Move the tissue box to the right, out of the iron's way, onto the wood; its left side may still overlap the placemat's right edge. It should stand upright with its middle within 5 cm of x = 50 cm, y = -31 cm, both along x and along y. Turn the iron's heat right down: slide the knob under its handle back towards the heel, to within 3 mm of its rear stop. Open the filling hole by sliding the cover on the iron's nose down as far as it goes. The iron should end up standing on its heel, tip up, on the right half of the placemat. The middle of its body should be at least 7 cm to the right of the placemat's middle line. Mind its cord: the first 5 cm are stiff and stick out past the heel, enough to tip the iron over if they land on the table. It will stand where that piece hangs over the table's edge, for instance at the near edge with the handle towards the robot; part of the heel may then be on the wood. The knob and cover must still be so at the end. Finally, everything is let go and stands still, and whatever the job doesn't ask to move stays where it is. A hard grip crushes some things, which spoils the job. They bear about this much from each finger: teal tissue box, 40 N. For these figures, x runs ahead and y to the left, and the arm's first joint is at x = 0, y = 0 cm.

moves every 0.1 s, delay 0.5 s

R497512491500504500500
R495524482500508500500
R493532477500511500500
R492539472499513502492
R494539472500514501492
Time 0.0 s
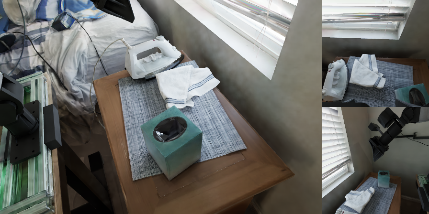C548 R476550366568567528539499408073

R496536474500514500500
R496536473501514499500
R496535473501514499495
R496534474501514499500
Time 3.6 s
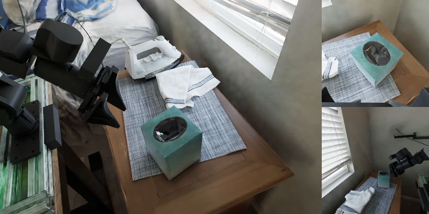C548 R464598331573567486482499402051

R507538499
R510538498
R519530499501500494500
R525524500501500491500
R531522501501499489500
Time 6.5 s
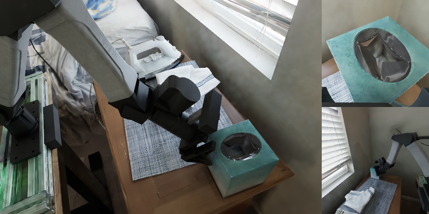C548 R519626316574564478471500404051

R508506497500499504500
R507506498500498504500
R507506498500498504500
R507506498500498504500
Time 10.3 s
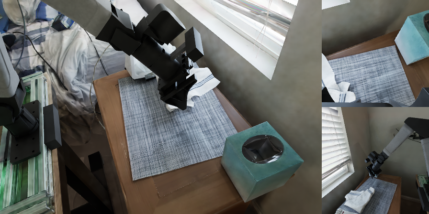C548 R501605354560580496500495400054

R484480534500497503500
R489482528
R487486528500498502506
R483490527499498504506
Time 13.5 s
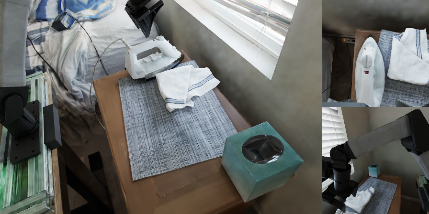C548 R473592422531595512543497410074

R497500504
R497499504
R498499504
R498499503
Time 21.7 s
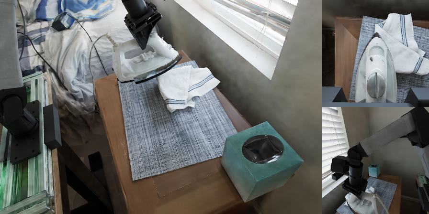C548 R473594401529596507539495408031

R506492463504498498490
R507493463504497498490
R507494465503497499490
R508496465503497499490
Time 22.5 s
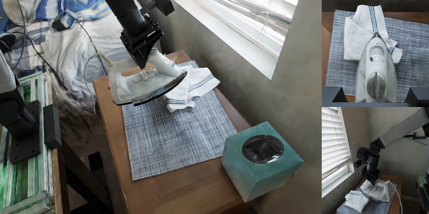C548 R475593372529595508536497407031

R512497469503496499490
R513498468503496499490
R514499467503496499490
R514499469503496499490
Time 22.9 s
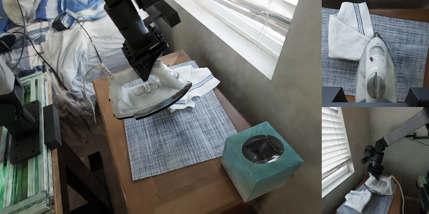C548 R477593359529596507535497406031

R515509471503496499490
R516519474503496499490
R515520485503495500490
R511530495503495500490
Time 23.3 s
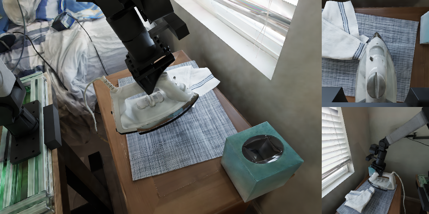C548 R481593346529595508534498406031

R506534503503496501490
R503534506504497501490
R501533506504497501490
R502528506503498501490
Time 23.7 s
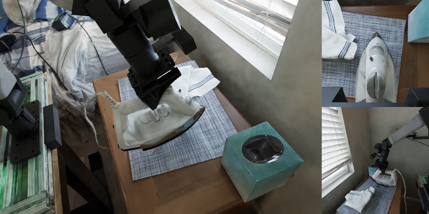C548 R484596335530595508533497406031

R504524506503498500490
R505520505503498500490
R504518505503498499490
R502518505503498500490
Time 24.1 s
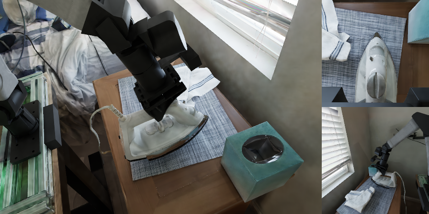C548 R484605334529595509535498406031

R500518505503498501490
R499519505503499502490
R499518505503499502490
R499515505503499502490
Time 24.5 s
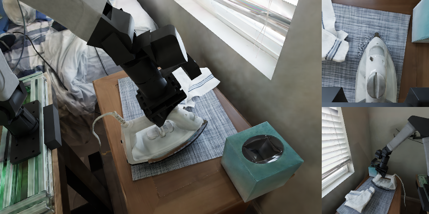C548 R485608334530595509535497407031

R499512505503499502490
R499510505503499502490
R499509505503499502490
R498509505503499502538
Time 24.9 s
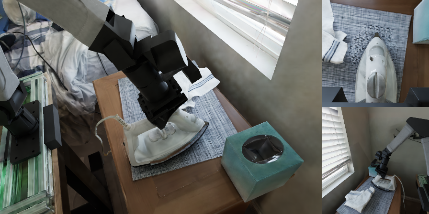C548 R486611334531595509536497407031

R498509505503498502538
R497509505502499502536
R493510504502499504515
R490510502501499505500
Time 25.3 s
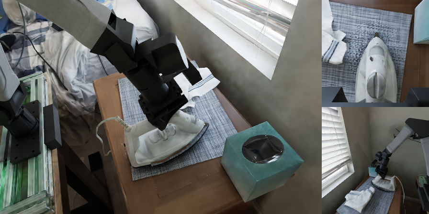C548 R486612334531595509536497407031

R490510501500500505500
R491507500500500505500
R492505499500500504500
R493503499500500503500
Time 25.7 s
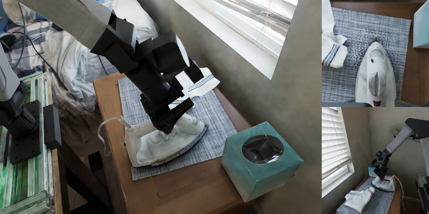C548 R488612335534593511536498407069

R495501500
R496501500
R497501499
R498501499
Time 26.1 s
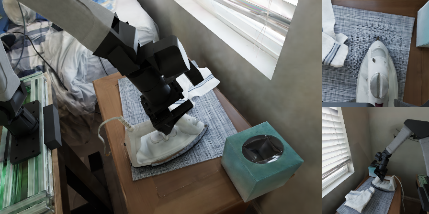C548 R487614336531594512537500407068

hold
hold
R501504498498500505500
R503507496496501510500
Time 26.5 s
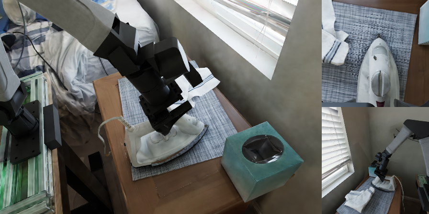C548 R486614336530595512537500407068

R506509494494501513500
R509507492492502514500
R505507493493501509494
R501509495495501506494
R497509496497501503500
R500506497497501501500
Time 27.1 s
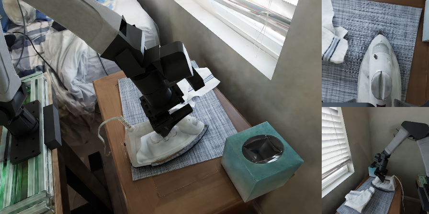C548 R486617335521597511537503407068

R502506497497501500494
R503507497497501499494
R504510497
R504511498
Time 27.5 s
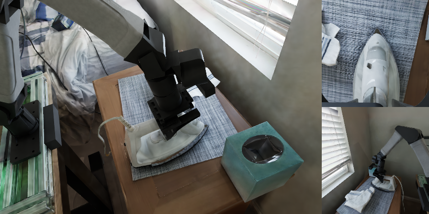C548 R487620334513599508536503407062

R505510498
R505507498498501498500
R505504498498501497500
R505502498498501497500
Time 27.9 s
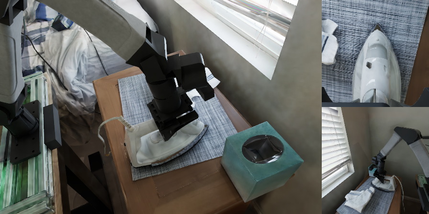C548 R486622334512599507536503407057

R505502498498501498500
R506500498498501498500
R506500498498501497500
R506500498498501498500
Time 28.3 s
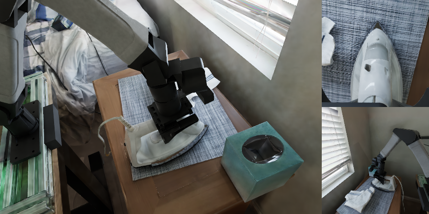C548 R486624334511599507536503407057

R505500499
R503500500
R502500501
R503499501
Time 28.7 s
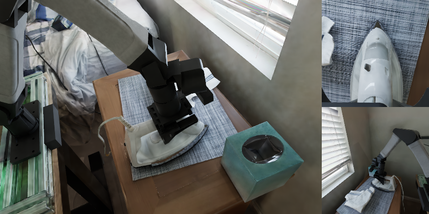C548 R486624334512599507536502407057

R503499500
R503499500
R502499500
hold
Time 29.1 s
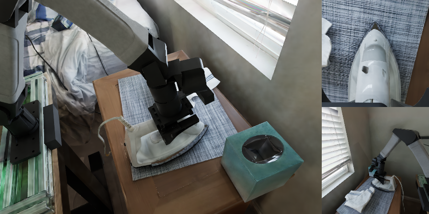C548 R487624334512599505536500407057

hold
hold
hold
R499500500501500500480
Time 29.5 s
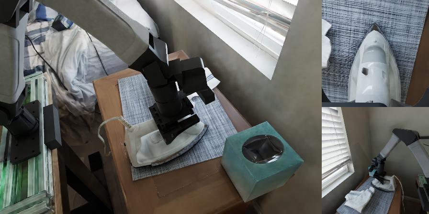C548 R487624334513599505536500407057

R499500500501500500480
R500500499500500500492
R500500499500499499495
R500500499500499499495
R500500499500499499495
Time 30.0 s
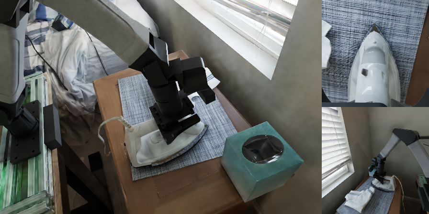C548 R487624334513599506535501406045

R495500497500499499505
R491500496
R488499495
R486499494
R484499493
R481499492500499503500
R478499491500499504500
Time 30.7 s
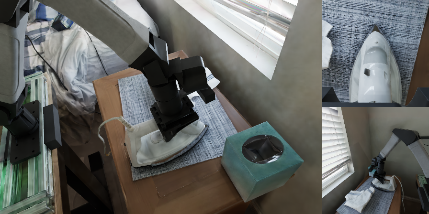C548 R487624334514599505536500407042

R476499491500499505500
R476499491500500506500
R476499491499500507500
R477499492499501508500
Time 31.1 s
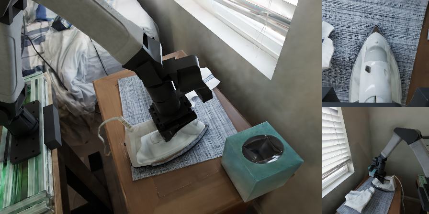C548 R487624334518598506536499407042

R477499492499501508500
R477499492499501508500
R477499492499501508500
R479499492499501507500
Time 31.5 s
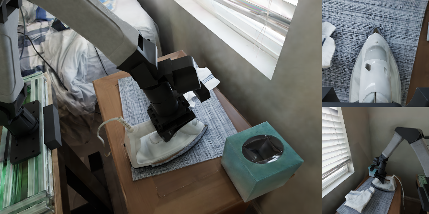C548 R487624334520598508537500407042

R482499495499501507500
R485499498499501506500
R490499501499501504500
R495499503
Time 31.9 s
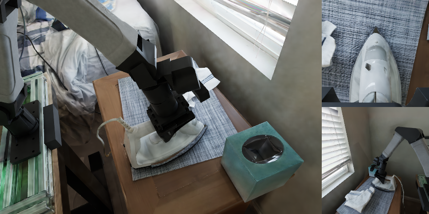C548 R486624333520598508538500407042

R501498505
R505498506
R506498506
R506498505
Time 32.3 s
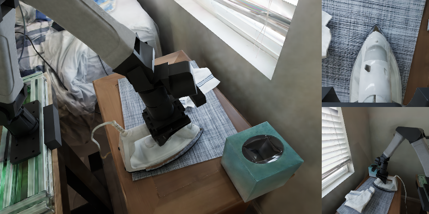C548 R481624331514599506537500407042

R506498504
R505498504
R505498504
R505499504
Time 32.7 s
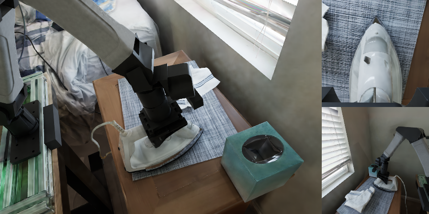C548 R480624330512599505536500407042

R505499503
R505498503
R505498503
R505499503501499498514
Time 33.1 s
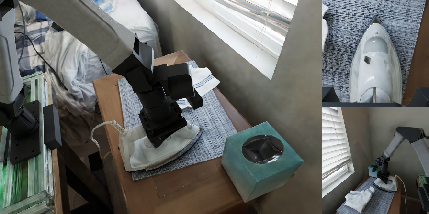C548 R480624330512599505535500406042

R505499502501499498511
R505499502501498498506
R504500497
R503501496
R503501497
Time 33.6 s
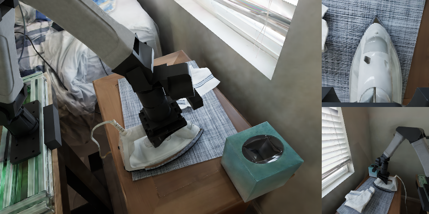C548 R480624331512599505535500406045

R503501497
R501500496
R499500494500500500500
R497499493
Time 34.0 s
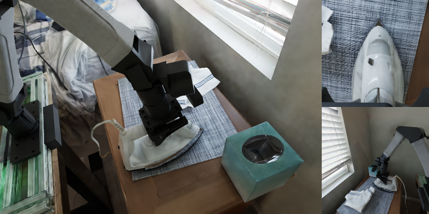C548 R480623332513599506535501406051

R496499493
R496499494
R496500496
R495501496
R495501496
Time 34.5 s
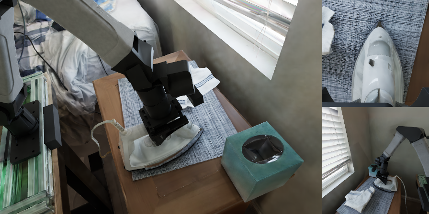C548 R481623332514599507536502407051

R496501496
R497501496
R498500497
R498500498
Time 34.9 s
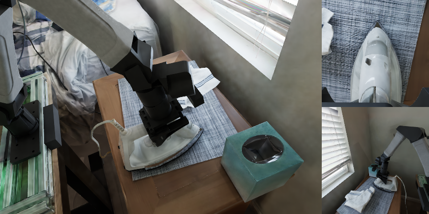C548 R481623331514599508536502407051

R498500499
hold
R499500499499501500486
R499500500499501500486
